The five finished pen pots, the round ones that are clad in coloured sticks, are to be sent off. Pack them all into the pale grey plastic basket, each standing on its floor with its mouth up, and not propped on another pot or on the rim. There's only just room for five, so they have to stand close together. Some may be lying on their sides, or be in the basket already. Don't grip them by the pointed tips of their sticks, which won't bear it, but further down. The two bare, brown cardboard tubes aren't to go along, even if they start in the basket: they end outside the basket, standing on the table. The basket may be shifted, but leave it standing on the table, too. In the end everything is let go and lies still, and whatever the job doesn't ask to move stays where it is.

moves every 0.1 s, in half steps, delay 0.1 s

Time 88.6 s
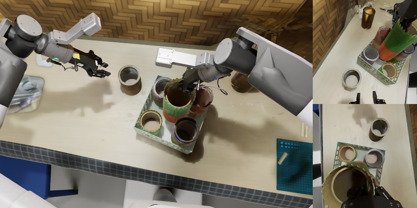C574 R518669316464593510524499597010e596588253 L458671332560580503525484404030e396615252

R500510500
R500510500e506514505
R500510500e508514506
R498510499
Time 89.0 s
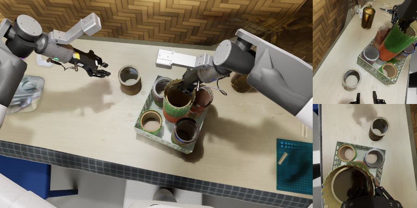C574 R518671316464593509524499597010e596589254 L458671332560580503525484404030e396615252

R498508499
R500508500
R500508500
R500510500
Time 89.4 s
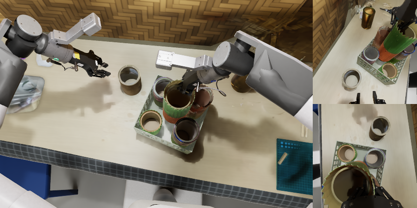C574 R518672316464593509524499597010e597590255 L458671332560580503525484404030e396615252

R500510500
R500510500
R500510500
R500510500
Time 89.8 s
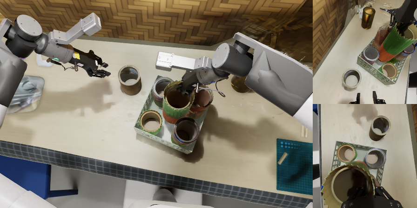C574 R518674316464593509524499597010e597591255 L458671332560580503525484404030e396615252

R500510500
R500510500
R500510500
R502510501
